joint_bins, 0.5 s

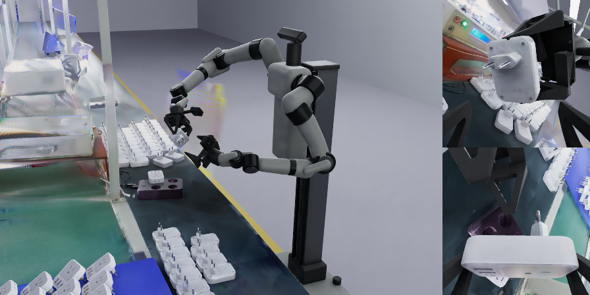R joints -61 53 -69 -92 -3 -34 -31, 455 -56 207, 14 76 -63, 59 45 68, 82. L joints 30 21 -8 -135 43 22 -35, 414 -5 181, 58 -78 23, -72 -36 59, 83. Camera 921 1695 819, -32 -88 -34, -94 35 0

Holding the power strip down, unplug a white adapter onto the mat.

143 135 135 135 157 102 133 116 155 115 105 112 133 117 144 238
